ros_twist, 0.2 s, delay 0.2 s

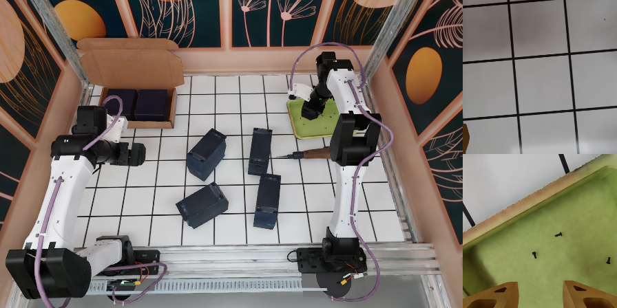R 492 -286 78, 14 16 -98, 92 -38 7, 25. L 268 300 188, 46 -4 -89, -8 -100 0, 91. Camera -166 -7 939, 49 -1 -87, -2 -100 0

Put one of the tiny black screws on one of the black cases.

right_twist: {linear: {x: 0.006, y: 0.003, z: -0.062}, angular: {x: -0.03, y: 0.12, z: 0.18}}
right_gripper: {position: 0.024}
left_twist: {linear: {x: 0.000, y: 0.000, z: 0.000}, angular: {x: 0.00, y: 0.00, z: 0.00}}
left_gripper: {position: 0.092}
